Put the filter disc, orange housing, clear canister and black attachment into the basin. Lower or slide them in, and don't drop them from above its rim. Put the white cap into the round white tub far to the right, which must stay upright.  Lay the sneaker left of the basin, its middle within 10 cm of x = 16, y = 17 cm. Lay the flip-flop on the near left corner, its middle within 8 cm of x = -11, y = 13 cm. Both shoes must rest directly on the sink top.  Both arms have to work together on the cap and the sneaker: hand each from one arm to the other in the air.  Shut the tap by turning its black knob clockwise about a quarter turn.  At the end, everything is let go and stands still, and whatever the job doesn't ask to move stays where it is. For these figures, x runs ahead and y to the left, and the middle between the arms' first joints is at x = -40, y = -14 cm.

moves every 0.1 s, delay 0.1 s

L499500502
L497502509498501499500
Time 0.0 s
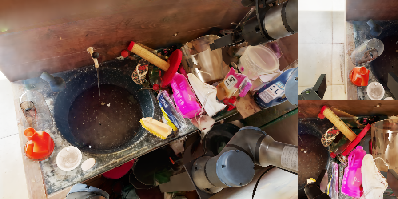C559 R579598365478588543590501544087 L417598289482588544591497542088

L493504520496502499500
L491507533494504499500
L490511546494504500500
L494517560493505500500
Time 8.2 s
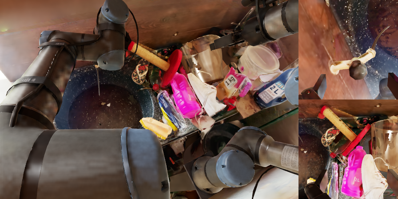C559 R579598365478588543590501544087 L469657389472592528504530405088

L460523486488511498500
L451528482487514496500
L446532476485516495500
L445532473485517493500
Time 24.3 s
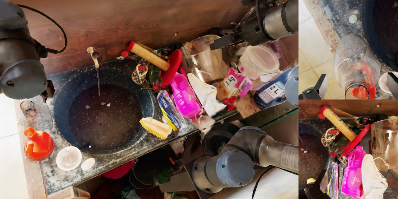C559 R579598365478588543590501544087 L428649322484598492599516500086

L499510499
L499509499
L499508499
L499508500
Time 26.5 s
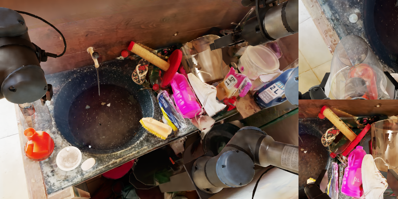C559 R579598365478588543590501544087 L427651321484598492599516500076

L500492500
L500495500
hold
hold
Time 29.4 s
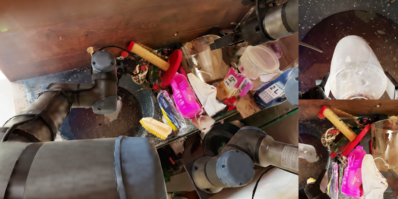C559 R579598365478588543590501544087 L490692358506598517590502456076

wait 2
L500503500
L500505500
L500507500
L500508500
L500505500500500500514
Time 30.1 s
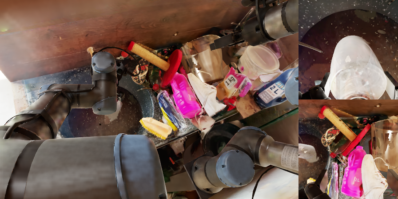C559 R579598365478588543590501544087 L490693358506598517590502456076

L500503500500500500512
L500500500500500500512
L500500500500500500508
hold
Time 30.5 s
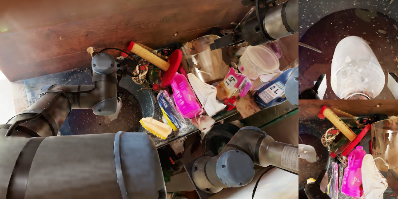C559 R579598365478588543590501544087 L490694358506598517590502456088

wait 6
L500495499
L499490498
L499485498
L499484498
L499484499501500500473
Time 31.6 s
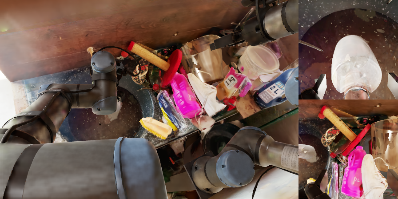C559 R579598365478588543590501544087 L490691357506598516590502456088

L499484499501500500473
L499485499500500500474
L499485499500500500491
L499490500
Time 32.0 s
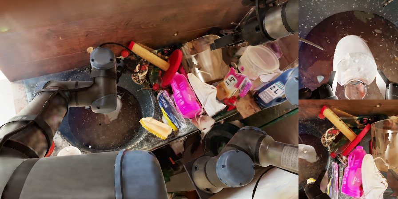C559 R579598365478588543590501544087 L490685357506598517590502456061

L499495500
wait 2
L497498500
L489496497500502500500
L477491492499503500500
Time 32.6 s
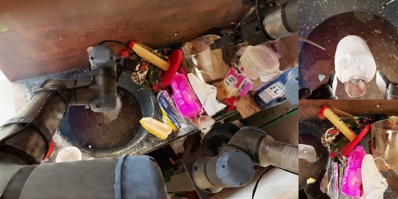C559 R579598365478588543590501544087 L489684357506598517590502456061

L465487487499505501500
L455483482499506501500
L448481476500508501500
L442479470499508500500
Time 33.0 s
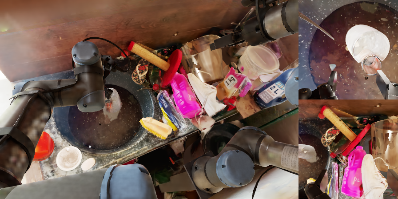C559 R579598365478588543590501544087 L474678351506599516586502449061

L440478465499509500500
L440477460499510500500
L442478455500511500500
L446478451501511500500
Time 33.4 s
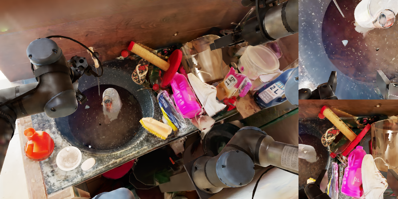C559 R579598365478588543590501544087 L453670337508599514579502439061

L450480449501510500500
L457482448502510500500
L462484449502510499500
L469486451502510499500
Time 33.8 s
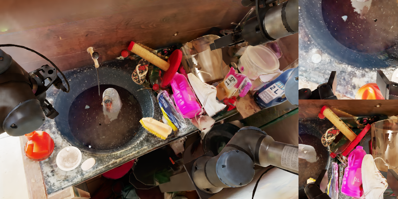C559 R579598365478588543590501544087 L436663318510598515571503429061

L474488455502509500500
L481491460502508500500
L485493466502506500500
L489494472502505500500
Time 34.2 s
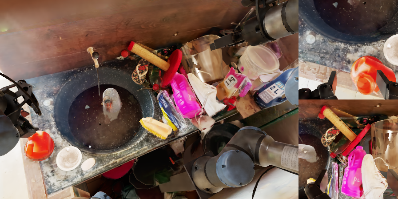C559 R579598365478588543590501544087 L428659303512598516563505422061

L493496479502504500500
L496498487501503500500
L499500495
hold
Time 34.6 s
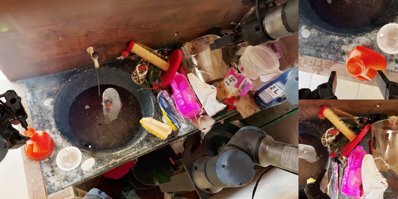C559 R579598365478588543590501544087 L426658298513598517560506420061

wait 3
L501500500499503500500
L502500503498512500500
L504499507496523499500
L505498510495530499500
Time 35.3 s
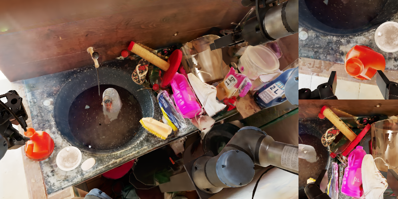C559 R579598365478588543590501544087 L427658298515598513549504413061

L505498510495529499500
L503499507497521499500
L501500503499511499500
L500500501500503500500
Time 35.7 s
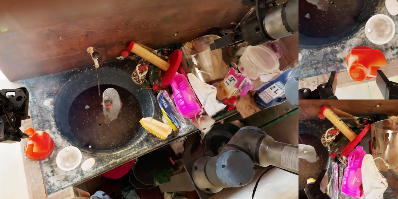C559 R579598365478588543590501544087 L429658301519598504524499403061

hold
hold
hold
hold
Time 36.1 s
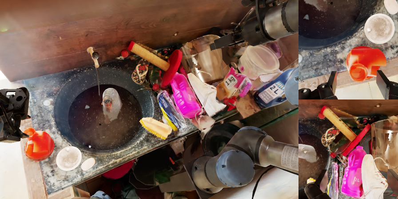C559 R579598365478588543590501544087 L428658301518598504523499403061

L500500499500497500500
L498500497501487501500
L497500493503475502500
L495500491505465502500
L495500490506463502500
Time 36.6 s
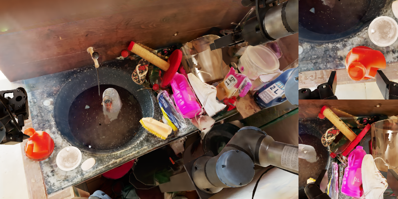C559 R579598365478588543590501544087 L428658299515598511546503411061

L495501492505467501500
L497501495504477501500
L499500498502489500500
hold
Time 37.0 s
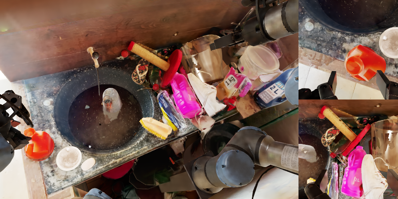C559 R579598365478588543590501544087 L427658297509598519571507430061

hold
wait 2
L500505502500501500500
L501511503500502501500
L502516504
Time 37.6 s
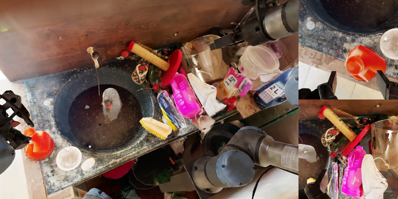C559 R579598365478588543590501544087 L427660298509598520571508430061

L503516503
L502515503
L502514502
L502511502
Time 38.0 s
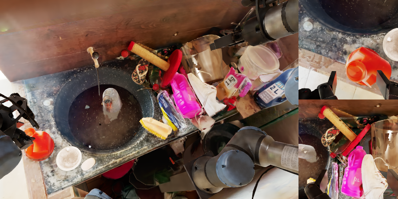C559 R579598365478588543590501544087 L427665299508598520571508430061

L502510501
L502510502
L501510501
L502509502
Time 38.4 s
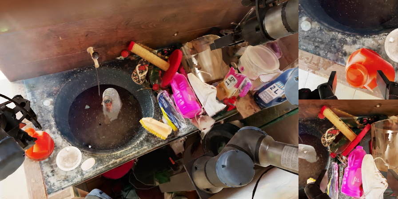C559 R579598365478588543590501544087 L428668299508598520571508430061

L501508501
L502506501
L501504500500501500460
L501502500500501500460
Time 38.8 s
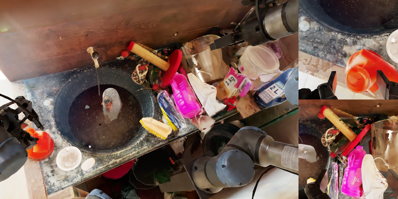C559 R579598365478588543590501544087 L428670300508598520571508430060

L501501499500501500460
L501501499500500500460
L501501499500500500465
L500501500500500500465
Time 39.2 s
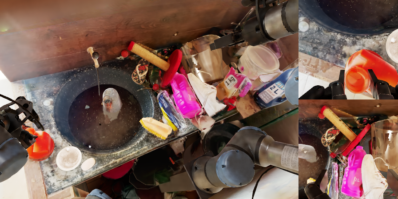C559 R579598365478588543590501544087 L428670300508598520570509429036

L500500500500500500465
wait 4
L500496500
L500492500
L500488500
L499488500
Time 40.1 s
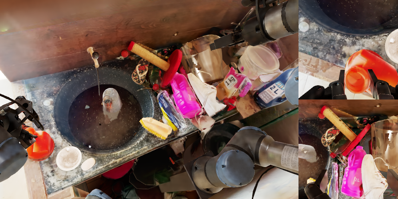C559 R579598365478588543590501544087 L428668299508598520570508429036

L499488500
L499488501
L499492501
L499496501
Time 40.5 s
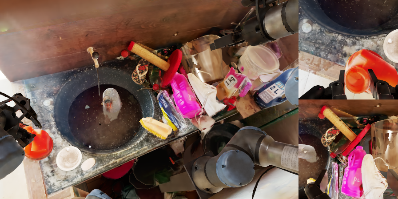C559 R579598365478588543590501544087 L428665299508598520570508429036

hold
hold
L502499503500499500490
L509498512499497498490
L518497524498493496490
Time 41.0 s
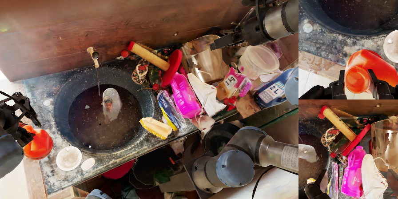C559 R579598365478588543590501544087 L428664300508598520571508430036

L527497534496491494490
L535497539495489494490
L539498540494489494490
L540499536494489495490
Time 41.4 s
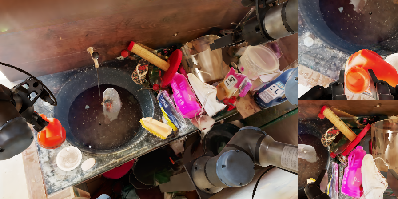C559 R579598365478588543590501544087 L438663312513598516578500438036

L534501529495491496490
L524501519497494498490
L511501509
L503500503
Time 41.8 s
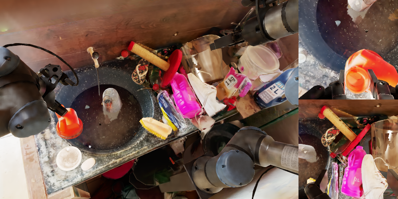C559 R579598365478588543590501544087 L449663322516598512584493447036

hold
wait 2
L503506503
L513521511498497499490
L528544521496494497490
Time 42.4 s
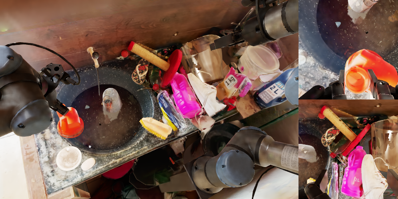C559 R579598365478588543590501544087 L450664323515598513585494447036

L544565527494490496490
L555578525493489496490
L563582518492488497490
L562578510492489498490
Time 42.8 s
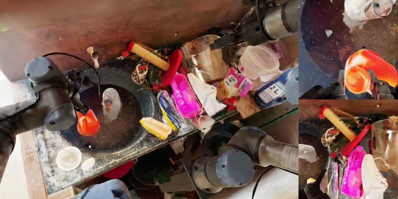C559 R579598365478588543590501544087 L468691333519598507590486460036

L554565502494491499490
L536543498496495499490
L517520497498498500490
L504505499
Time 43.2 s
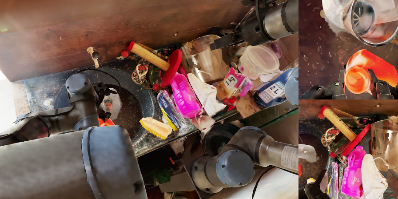C559 R579598365478588543590501544087 L483708333519598503593483468036

hold
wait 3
L500503500
L500505500
L500507500
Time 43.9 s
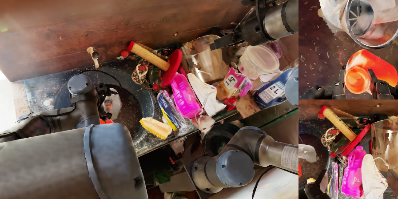C559 R579598365478588543590501544087 L483709334519598503593483468036

L500507499
L500505499500500500525
L500503499500500500525
L500501499500500500525
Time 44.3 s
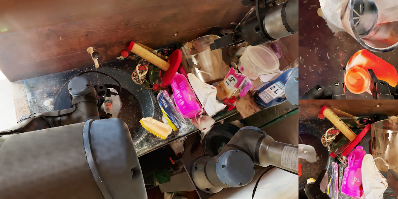C559 R579598365478588543590501544087 L483710334519598503593483468039

L500501499500500499518
L500501499500500499505
hold
hold
